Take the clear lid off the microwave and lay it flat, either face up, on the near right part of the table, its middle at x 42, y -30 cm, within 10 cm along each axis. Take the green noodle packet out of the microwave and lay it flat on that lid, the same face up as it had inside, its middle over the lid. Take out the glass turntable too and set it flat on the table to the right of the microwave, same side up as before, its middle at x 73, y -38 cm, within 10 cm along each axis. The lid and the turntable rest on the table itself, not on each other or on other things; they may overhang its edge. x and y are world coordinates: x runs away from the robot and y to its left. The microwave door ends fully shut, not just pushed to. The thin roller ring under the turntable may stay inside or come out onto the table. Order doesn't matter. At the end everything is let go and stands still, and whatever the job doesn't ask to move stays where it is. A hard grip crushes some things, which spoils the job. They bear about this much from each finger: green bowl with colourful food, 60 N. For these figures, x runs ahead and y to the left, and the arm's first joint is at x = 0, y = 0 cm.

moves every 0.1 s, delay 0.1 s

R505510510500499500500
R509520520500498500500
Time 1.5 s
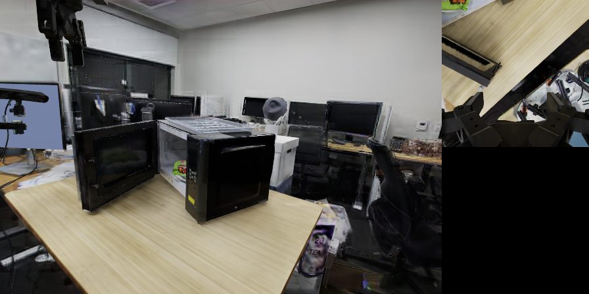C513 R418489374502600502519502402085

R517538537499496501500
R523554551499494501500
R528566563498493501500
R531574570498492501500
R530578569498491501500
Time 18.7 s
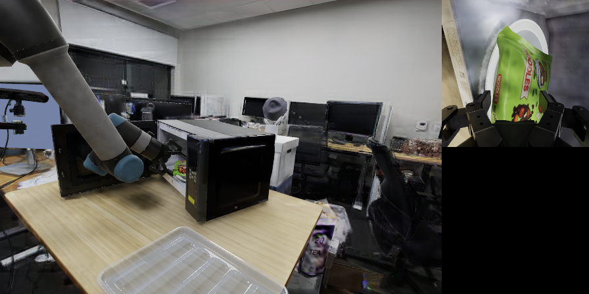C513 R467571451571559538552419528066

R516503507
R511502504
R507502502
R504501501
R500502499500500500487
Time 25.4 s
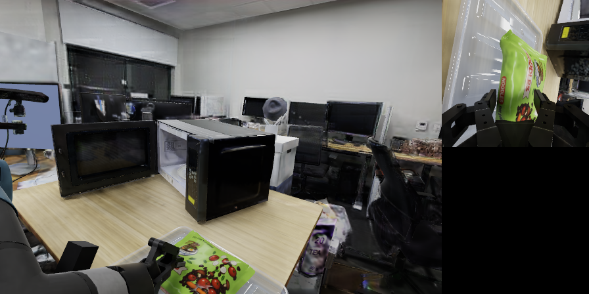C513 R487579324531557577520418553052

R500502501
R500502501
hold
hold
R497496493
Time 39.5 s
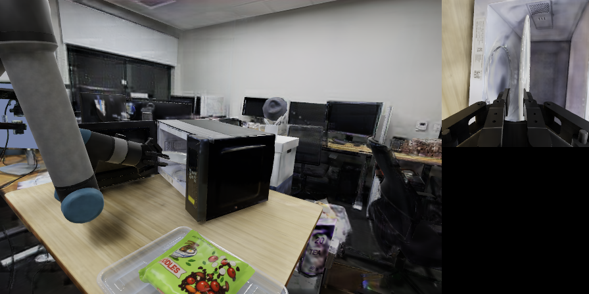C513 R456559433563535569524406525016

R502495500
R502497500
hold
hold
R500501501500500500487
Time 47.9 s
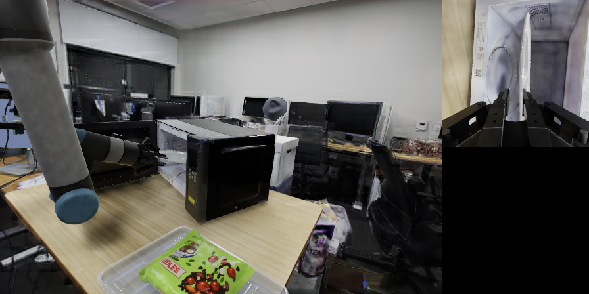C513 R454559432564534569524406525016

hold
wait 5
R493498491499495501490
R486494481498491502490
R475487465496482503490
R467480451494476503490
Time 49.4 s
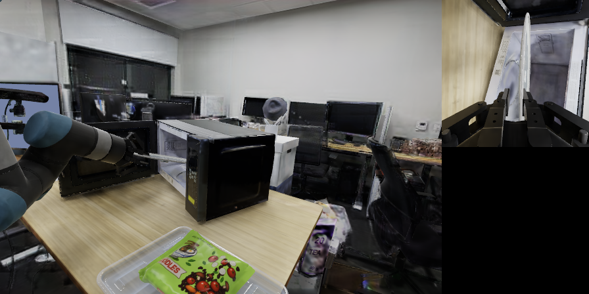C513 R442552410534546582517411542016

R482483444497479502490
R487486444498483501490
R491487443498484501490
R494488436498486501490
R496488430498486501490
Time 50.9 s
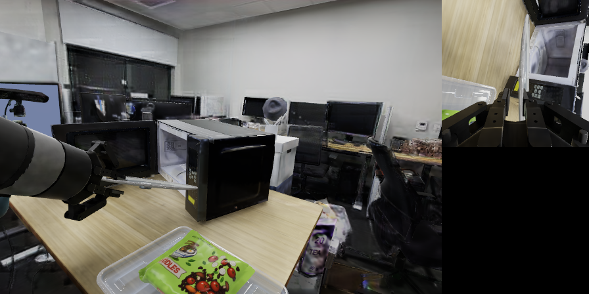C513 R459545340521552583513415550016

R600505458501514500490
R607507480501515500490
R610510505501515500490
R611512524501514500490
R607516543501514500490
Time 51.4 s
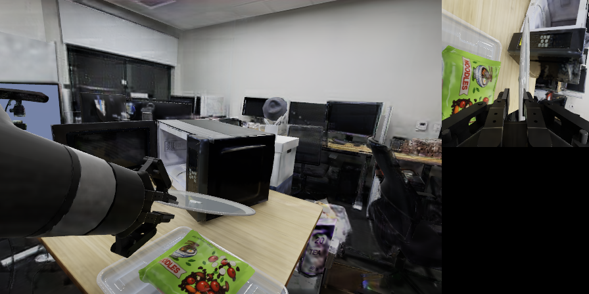C513 R487547330532552579520415548016

R603519557501513499490
R598523569502513499490
R594525576502513499490
R591527581502513499490
R590528583501513500490
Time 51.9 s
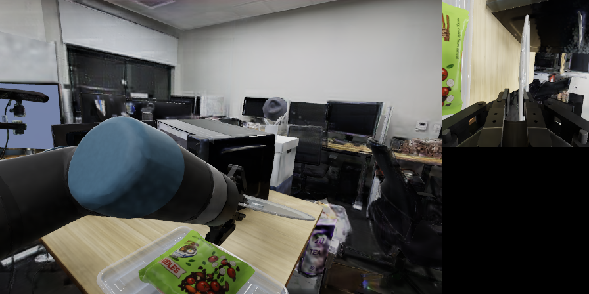C513 R521554347545552573527415545016

R582530579501512500490
R574532575501510500490
R559535566501507500490
R547537559501505500490
R533536545
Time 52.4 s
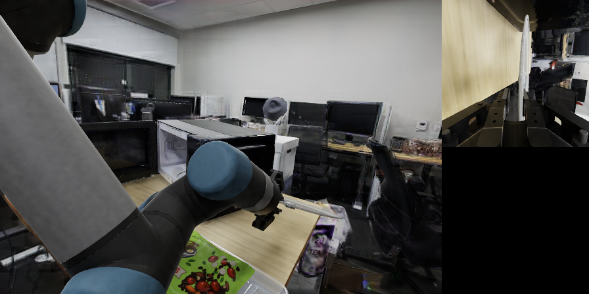C513 R544564369552552568532415541016

R522534533
R513525521
R507516512
R504509507
R502505504
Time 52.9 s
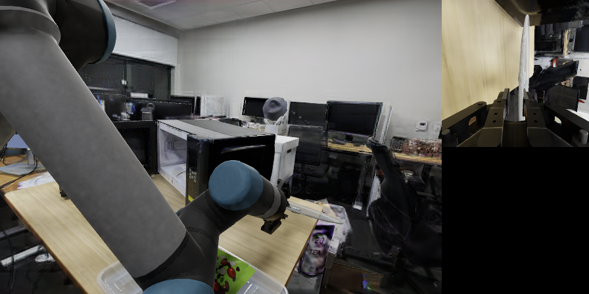C513 R549571376553551567532414540016

R501503503
R500503502
R500503502
R499502501
R499502501
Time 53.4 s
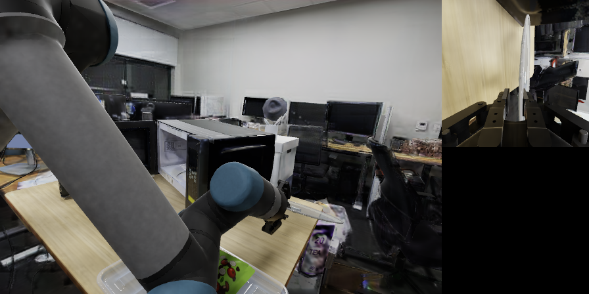C513 R549572377553551567532414540016

hold
hold
R498510499497500502515
R497520498495500504515
R496528497492500506524
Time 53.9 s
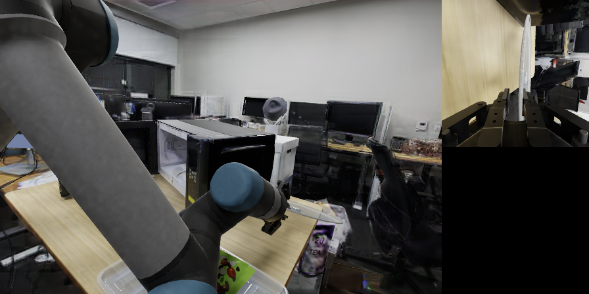C513 R549573377553553567533415541016

R495534495489499508524
R494534493489499508519
R493532491490499508510
R492523489492500506500
R491516488494500504500
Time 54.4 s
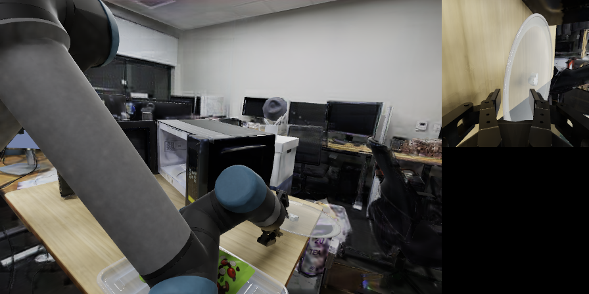C513 R548583375548563561540423549040

R489509486496500503500
R488503485497500502500
R491499487
R494497490
R497497493
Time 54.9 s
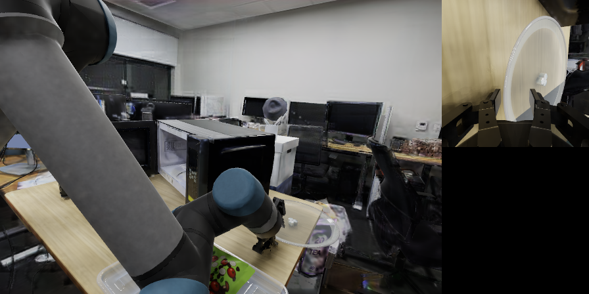C513 R544586372545567559542426552040

R499496495
R500497496
R501497498
R501498499
hold
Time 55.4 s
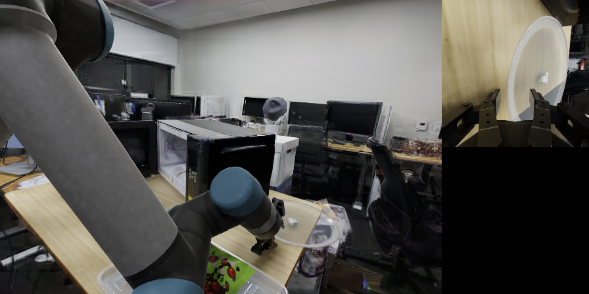C513 R544586371546567558542426553040

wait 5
R496496495
R491492490
R486480483
R482469479
R471457479498501501500
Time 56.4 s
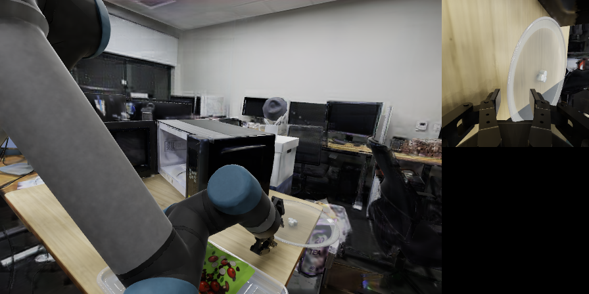C513 R542583369546567558542426552040

R461447480497502503500
R443441487493504506487
R428438493490506510487
R415437498487508512478
R406436502485509514478
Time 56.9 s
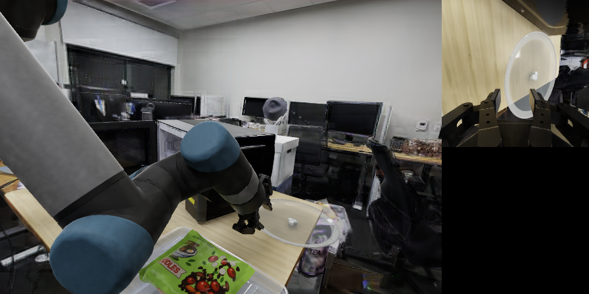C513 R530567364545572554546430555035

R401438506485510515479
R399439509485510515482
R399443515485510515480
R399447520485509515482
R399452528486508514490
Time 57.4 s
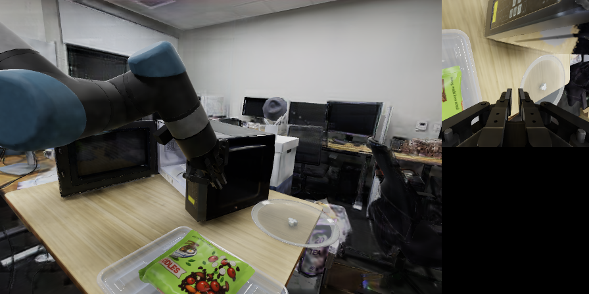C513 R502548366538585538561447559009

R400457535487508514491
R401463544488507514500
R402467551489507514500
R404471558489507513500
R405473563489507513499
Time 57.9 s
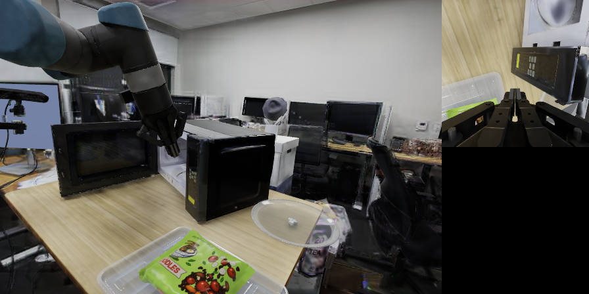C513 R473535378527593523572465559001

R405474566490506512499
R405475568490506512499
R405475569490506512499
R405476570490506512499
R406478568490505512499
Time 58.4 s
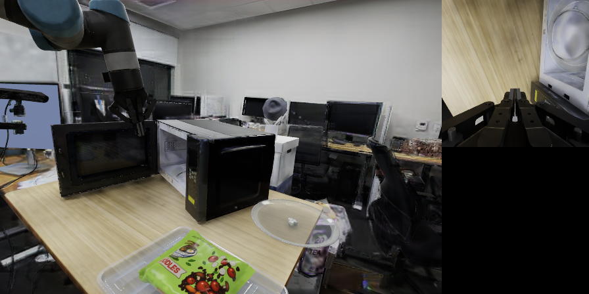C513 R442527401514598511581482556001

R407480567490504512499
R407484564491501510499
R406487562492499509499
R402493559494493507499
R398498556495488505499
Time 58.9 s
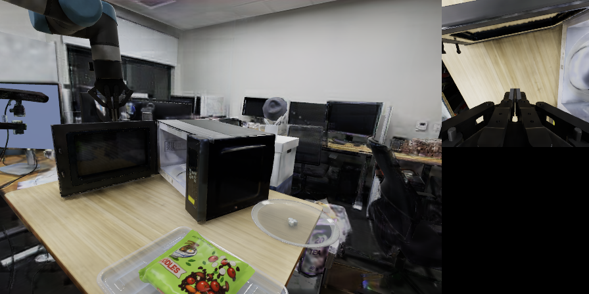C513 R414521421503600503583496556001

R402503550496484503499
R407506544497482502499
R424507534498484501499
R439507526499487501499
R460505517499491501499
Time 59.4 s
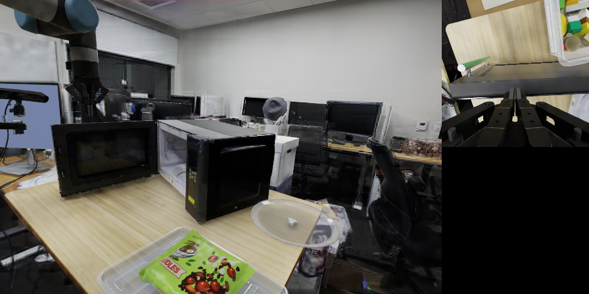C513 R387521434501600500573499569001

R475504510500495501499
R487503506
R493503503
R497502502
R499502501
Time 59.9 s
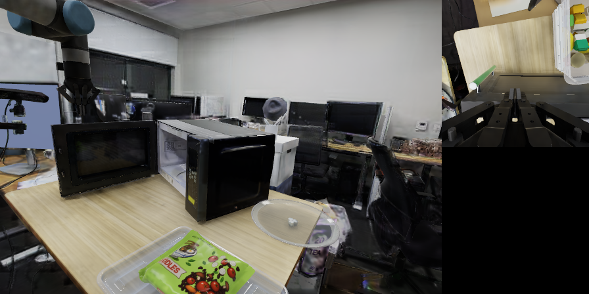C513 R381522437500600500570500572001

R499502500
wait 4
R502515499
R503529498499501500499
R509539492499500500499
R514544487499498500499
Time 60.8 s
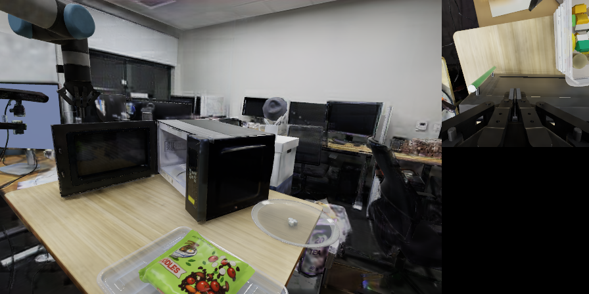C513 R381525437500600500570500572001

R526535474500491500499
R537524464500484499499
R550513454500475499499
R561506448500468499499
R571502447500463500499
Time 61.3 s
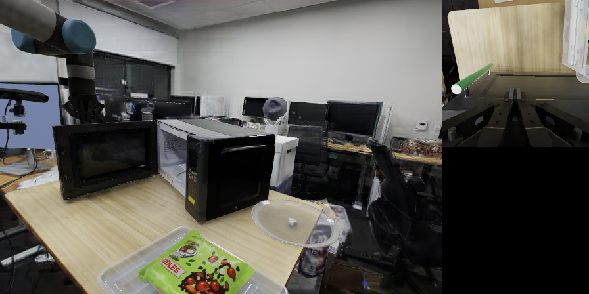C513 R389535429500600500561500579001

R579500447500459500499
R586499452500457500499
R590499457500455500499
R594499466501454500499
R597499474501454500499
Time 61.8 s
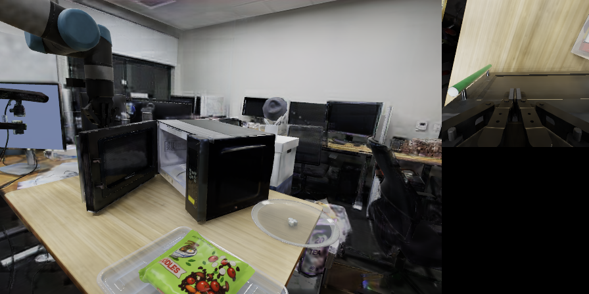C513 R416535414500600499518500598001

R597499484501455500499
R596499491500457500499
R588499498500461499499
R580499503500465499499
R565499506500471500499
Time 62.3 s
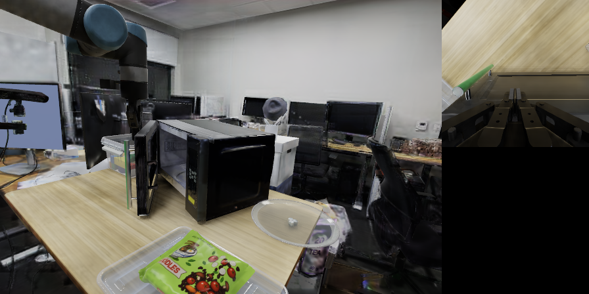C513 R443535411500600500474500597001

R552499507500477500499
R540499507500482500499
R531499507500486500499
R526499507500489500499
R523499507500490500499
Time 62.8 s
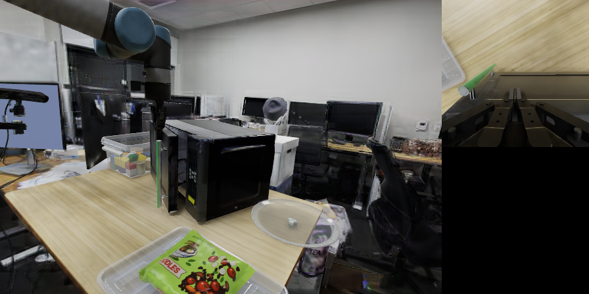C513 R457535413500600500454500589001

R521499507500491500499
R521499507500491500499
R517499505500493499499
R513499504500495499499
R509499502
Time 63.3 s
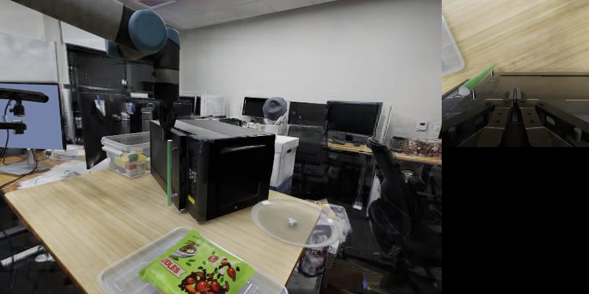C513 R461535415500600500447500585001

R506499500
R504499500
R503499499
R502499499
R502499499
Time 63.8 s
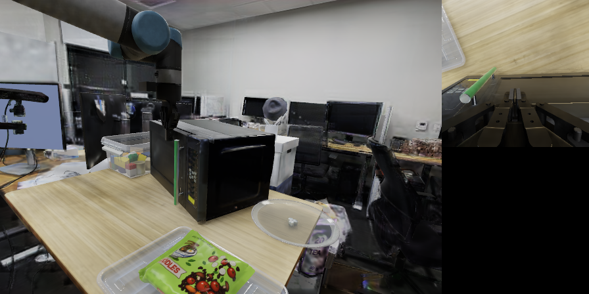C513 R463535415500600500445500584001

hold
hold
hold
hold
R491493495500500501514
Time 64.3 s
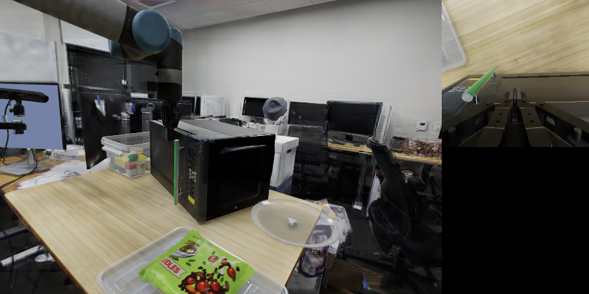C513 R463535415501600500445500584001

R483486489500500501508
R473475481500500500540
R465466475500500500540
R463467473500500500540
R463469473500500500540
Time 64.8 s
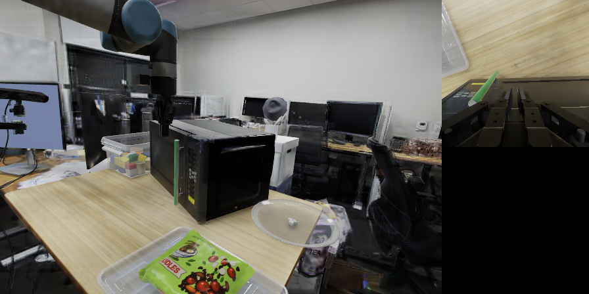C513 R457529411500600500445500584022

R472478480500500500540
R480486486500500500540
R488492492500500500536
R493496495500500500535
R495498497500500500525
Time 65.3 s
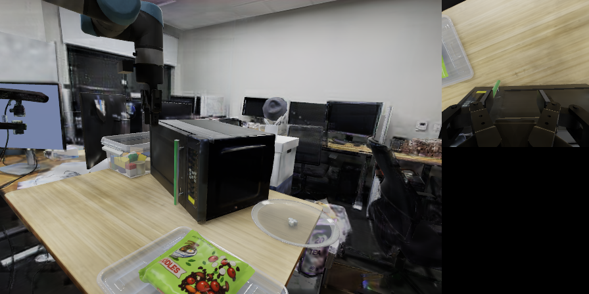C513 R451524407500600500445500584066

R496499498500500500512
R497500498
R498500499
hold
hold
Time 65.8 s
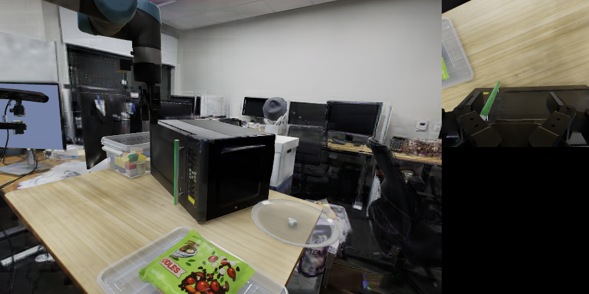C513 R450523406500600500445500584085

hold
hold
hold
hold
hold
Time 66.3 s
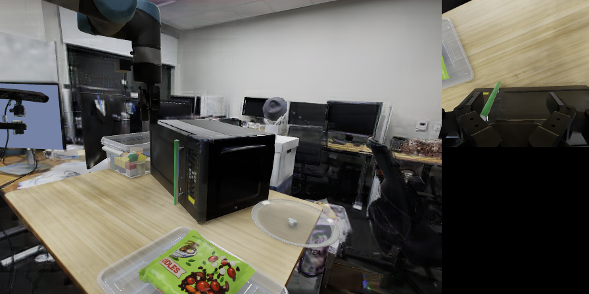C513 R450523406500600500445500584085

hold
hold
hold
hold
hold
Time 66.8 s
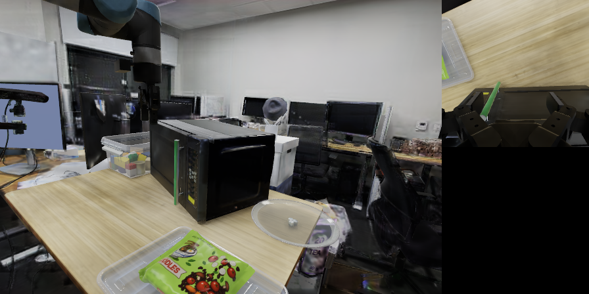C513 R450523406500600500445500584085

hold
hold
hold
hold
hold
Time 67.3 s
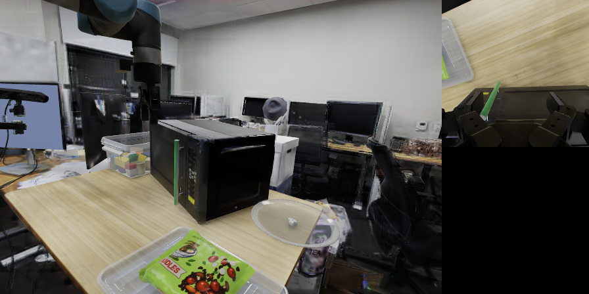C513 R450523406500600500445500584085

done
